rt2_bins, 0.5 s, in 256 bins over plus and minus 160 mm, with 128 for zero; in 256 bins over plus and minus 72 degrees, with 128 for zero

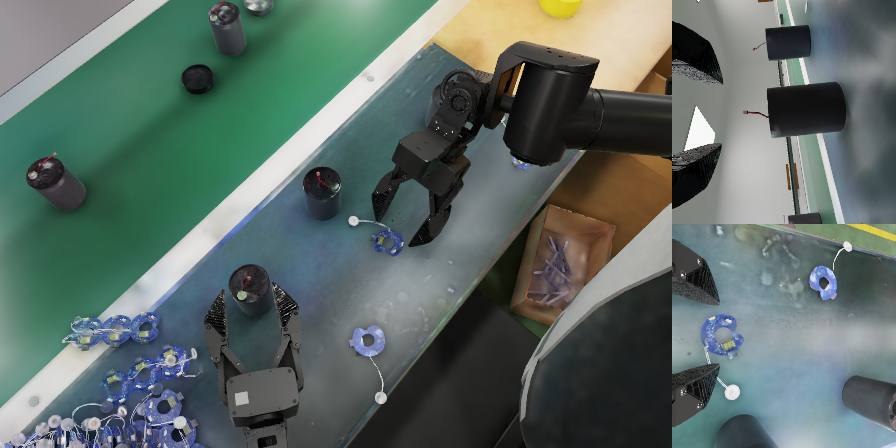R 314 -82 30, -1 51 -86, 100 0 -1, 59. L 384 154 134, 80 -59 -14, 60 79 12, 59. Camera 175 217 792, 26 -29 -92, -75 -66 0

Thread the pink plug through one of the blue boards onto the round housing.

0 128 133 123 128 128 128 90 128 128 128 128 128 128 90
